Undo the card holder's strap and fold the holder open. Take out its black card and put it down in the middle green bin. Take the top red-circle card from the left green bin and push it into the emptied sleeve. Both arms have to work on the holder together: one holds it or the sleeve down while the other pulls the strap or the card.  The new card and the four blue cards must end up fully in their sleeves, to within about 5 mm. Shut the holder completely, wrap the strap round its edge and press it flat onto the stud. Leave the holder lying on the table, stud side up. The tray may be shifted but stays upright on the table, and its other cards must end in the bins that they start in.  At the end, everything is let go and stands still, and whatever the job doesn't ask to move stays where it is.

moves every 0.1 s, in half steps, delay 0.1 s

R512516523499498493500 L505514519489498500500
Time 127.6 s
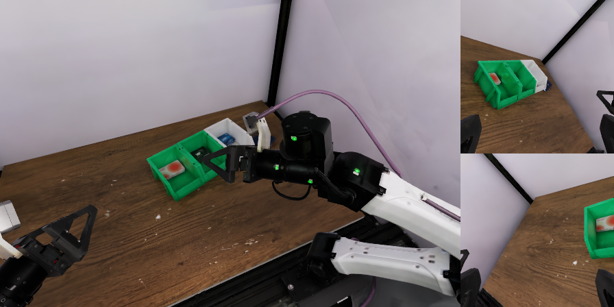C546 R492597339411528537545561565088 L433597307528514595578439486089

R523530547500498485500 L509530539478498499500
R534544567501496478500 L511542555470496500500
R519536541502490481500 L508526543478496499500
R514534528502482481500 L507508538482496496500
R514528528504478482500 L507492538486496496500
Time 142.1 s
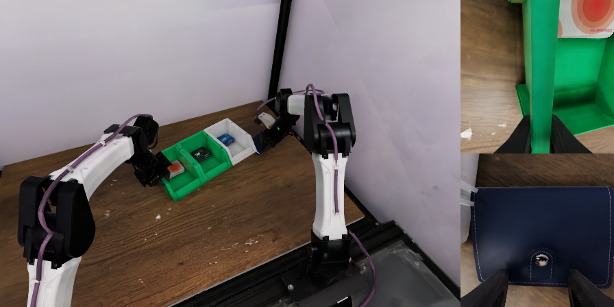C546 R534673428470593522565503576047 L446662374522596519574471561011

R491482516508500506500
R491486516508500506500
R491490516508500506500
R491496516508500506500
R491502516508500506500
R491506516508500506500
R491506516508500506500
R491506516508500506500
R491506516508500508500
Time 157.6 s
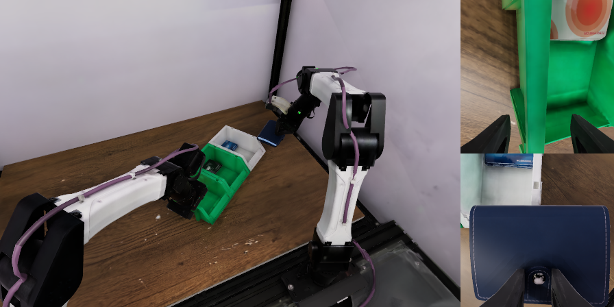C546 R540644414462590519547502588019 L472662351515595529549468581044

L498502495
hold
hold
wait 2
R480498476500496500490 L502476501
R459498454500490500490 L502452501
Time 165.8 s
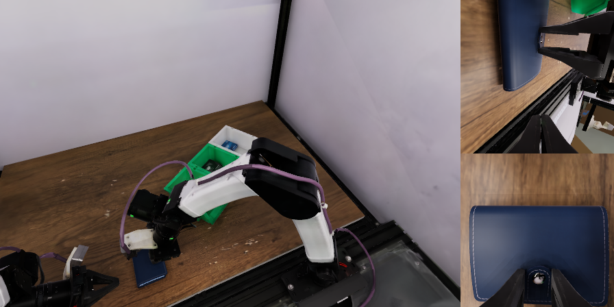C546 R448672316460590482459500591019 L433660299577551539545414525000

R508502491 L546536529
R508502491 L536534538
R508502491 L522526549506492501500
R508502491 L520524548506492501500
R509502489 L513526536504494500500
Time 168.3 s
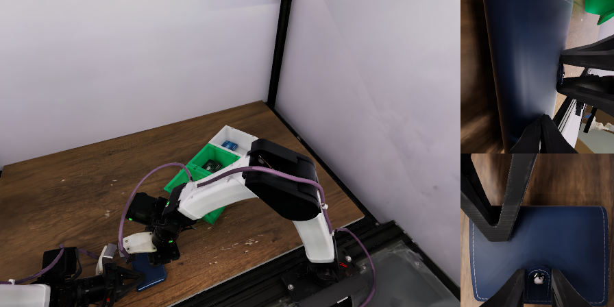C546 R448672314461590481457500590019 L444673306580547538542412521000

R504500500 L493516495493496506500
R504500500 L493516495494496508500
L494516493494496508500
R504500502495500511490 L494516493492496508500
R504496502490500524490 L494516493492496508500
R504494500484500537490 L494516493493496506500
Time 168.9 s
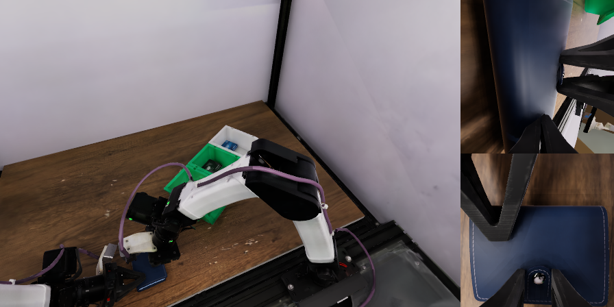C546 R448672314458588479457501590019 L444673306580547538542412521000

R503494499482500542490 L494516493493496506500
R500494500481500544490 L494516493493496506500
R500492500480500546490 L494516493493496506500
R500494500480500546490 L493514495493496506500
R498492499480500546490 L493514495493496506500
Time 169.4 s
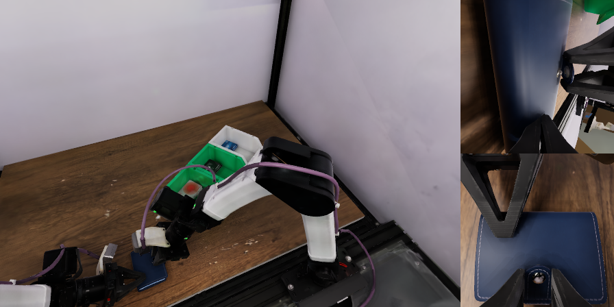C546 R449671315437572469457501590019 L444673306580547539542412520000

R498492499480500546490 L493514495493496506500
R498492499479500548490 L494514493493496506500
R498492499478500549490 L493514495493496506500
R496492498478500549490 L493514495493496506500
R496492498478500549490 L493514495493496506500
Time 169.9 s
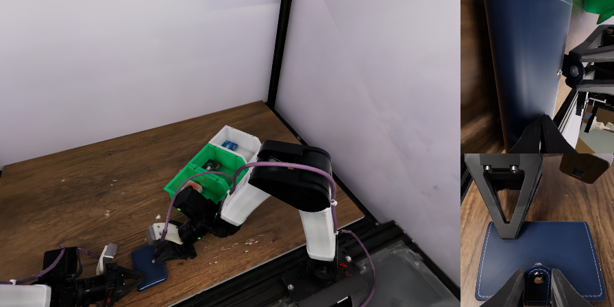C546 R450670315421549462457501590019 L444673306580547539542412520000

R495492498478500549490 L493514495493496506500
R494492499485502539514 L493514495493496506500
R492492499491504525509 L493514495493496506500
R492494499498504514507 L493514495493496506500
R487480501503506514500 L493514495493496506500
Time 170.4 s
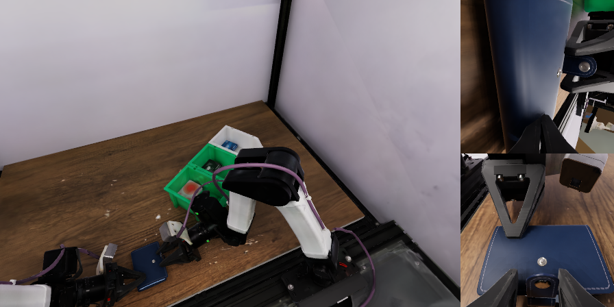C546 R451671315415531457456504590028 L444673306580547539542412520000

R488482501503506512500 L493514495493496506500
R488482501505504513500 L493514495493496506500
R488482501505504513500 L493514495493496506500
R488482501505502513526 L493514495493496506500
R489482500505502513526 L493514495493496506500
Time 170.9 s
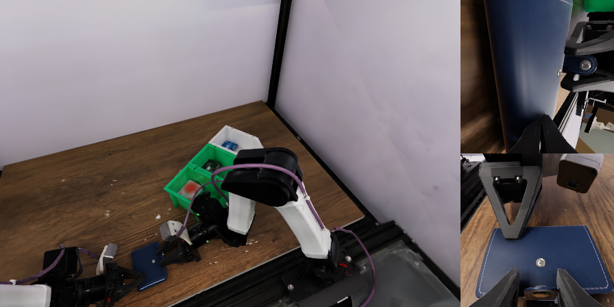C546 R451671315415530457457505590036 L444673306580547539542412520000

R492482503504502511518 L493514495493496506500
R493484510505504509500 L494514493493496506500
R493484510503502508500 L493514495493496506500
R494484508504500506500 L493514495493496506500
R495484507503500508500 L494514493493496506500
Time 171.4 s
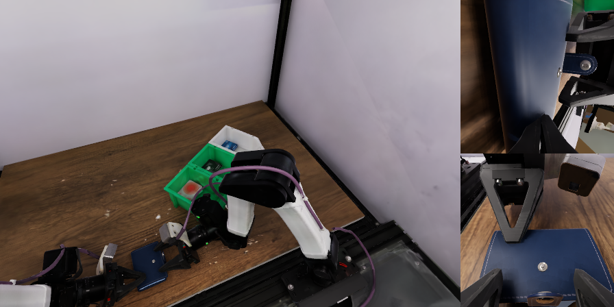C546 R450671315414529459458503591054 L444673306580547539542412520000

R495486502504498506500 L494514493493496506500
R496486500504498506500 L493514495491496505500
R496488500 L492514492491496505500
R496488498 L494514493493496506500
R497488501 L493514495493496506500
R497490501 L494514493493496506500
R497490501 L493514495493496506500
R497490501 L493514495493496506500
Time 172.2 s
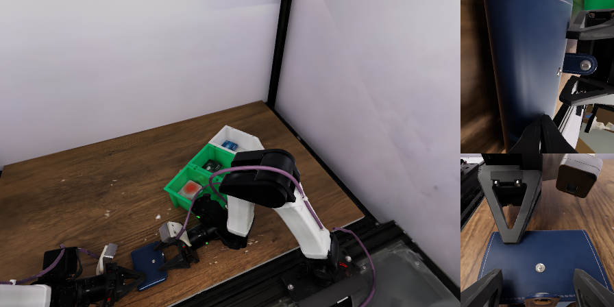C546 R450671315413529459458502591054 L444673306580547539542412520000

R497490501 L493514495493496506500
R497490501 L493514495493496506500
R497490501 L493514495493496506500
R497494501 L493514495493496506500
L493514495493496506500
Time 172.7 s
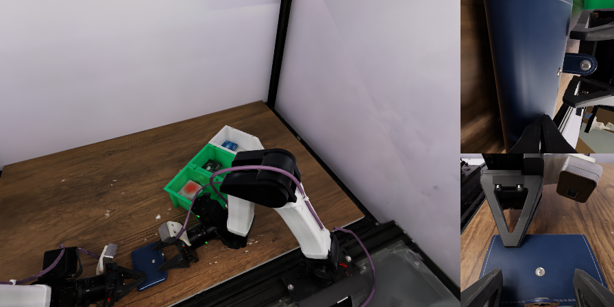C546 R450669315413528459457500590054 L444673306580547539542412520000

L493514495493496506500
L493514495493496506500
L493514495493496506500
L493514495493496506500
L493514495493496506500
L493514495493496506500
L493514495493496506500
L493514495493496506500
R499486497506500485500 L493514495493496506500
R499470497513500471500 L493514495493496506500
R496460498517502457500 L493514495493496506500
R500466500518504449500 L493514495493496506500
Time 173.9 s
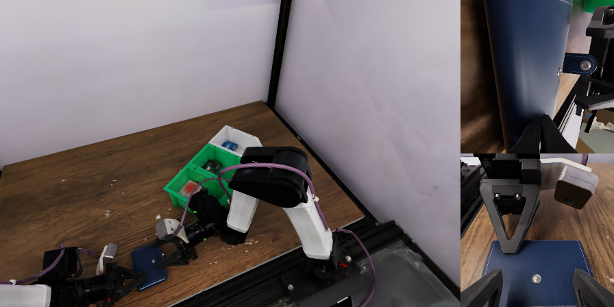C546 R447660316414532461458497591054 L444673306580547539542412520000

R515518491500514441494 L493514495493496506500
R529564489481522433494 L493514495493496506500
R535578489469532436491 L493514495493496506500
R527560494464536443495 L493514495493496506500
R514532497464540454492 L493514495493496506500
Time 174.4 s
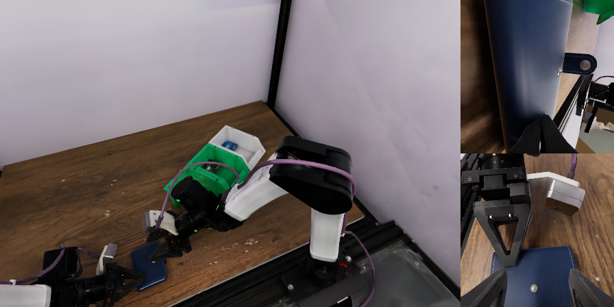C546 R449661316422552467468511594044 L444673306580547539542412520000

R507512499463542460495 L493514495493496506500
R505508498462542462492 L493514495493496506500
R508510497462542462495 L493514495493496506500
R508512497462542462492 L493514495493496506500
R511514496463544460495 L493514495493496506500
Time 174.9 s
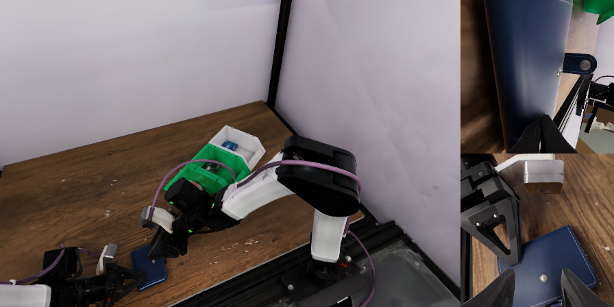C546 R448660316425561472493534594033 L444673306580547539542412520000

R511512496463544460491 L493514495493496506500
R511512496463544460494 L493514495493496506500
R512512497462542462492 L493514495493496506500
R514512497462542462495 L493514495493496506500
R516514494463542460492 L493514495493496506500
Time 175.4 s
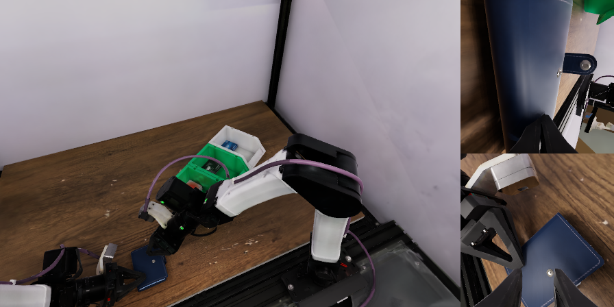C546 R448660317431568476521551583021 L444673306580547539542412520000

R514516493463542460495 L493514495493496506500
R515520491464542458492 L493514495493496506500
R517526492464542458494 L493514495493496506500
R519532491463542455494 L494514493493496506500
R519538491464542454500 L493514495493496506500
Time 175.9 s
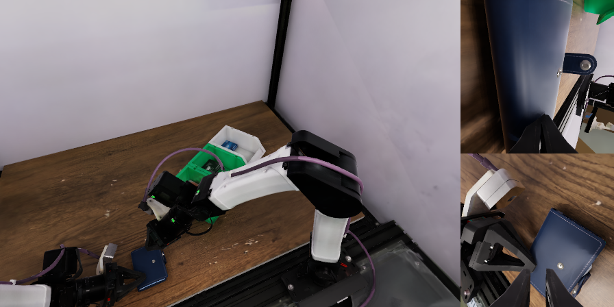C546 R448656317436573476547561564009 L444673306580547539542412520000

R522544490462542453500 L493514495493496506500
R523544488462540453500 L494514493491496505500
R523562488474532454493 L494514493493496506500
R520578489486524452493 L493514495493496506500
R533584495497516453500 L493514495493496506500
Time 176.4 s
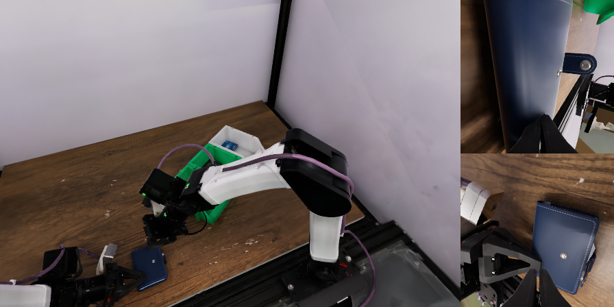C546 R447659317445579474568560541000 L444673306580547539542412520000

R548582501505510454500 L493514495493496506500
R547562503505506463500 L493514495493496506500
R547550507507504468500 L493514495493496506500
R546546509508504473500 L493514495493496506500
R548546510508502473500 L493514495493496506500
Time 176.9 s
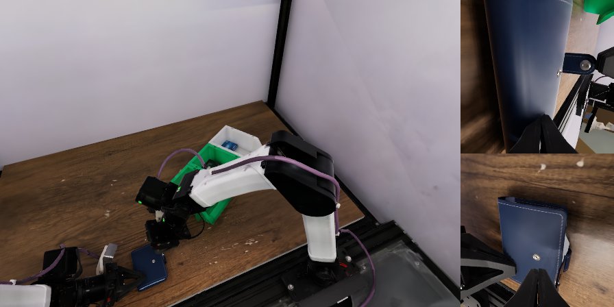C546 R451665318456587477577549540000 L444673306580547539542412520000

R544544508507502475500 L493514495493496506500
R547546507507500475500 L493514495493496506500
R549550508506500476500 L493514495493496506500
R547550507503500477500 L493514495493496506500
R549552508503500477500 L493514495493496506500
